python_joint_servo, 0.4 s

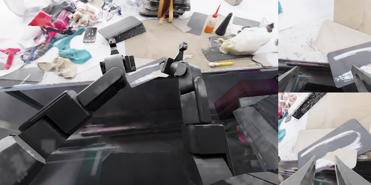R joints -14 -5 0 -89 -23 -2 54, 637 -103 101, 74 37 -56, 8 -88 -47, 34. L joints 33 -14 -52 90 24 60 -67, 624 109 102, 60 6 -80, 18 -98 6, 99. Torso joints 62. Base. Camera 221 22 553, 50 -1 -86, -2 -100 0
right.servo_j([-0.252, -0.095, -0.001, -1.547, -0.405, -0.030, 0.934])
right.gripper.move(0.034)
left.servo_j([0.577, -0.242, -0.902, 1.564, 0.416, 1.050, -1.168])
left.gripper.move(0.099)
torso.move(0.062)
base.move(0.000, 0.000, 0.000)

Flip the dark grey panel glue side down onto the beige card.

right.servo_j([-0.084, -0.170, -0.029, -1.622, -0.678, -0.069, 0.690])
left.servo_j([0.512, -0.403, -0.842, 1.688, 0.542, 0.838, -1.054])
left.gripper.move(0.100)
base.move(0.000, 0.000, 0.001)
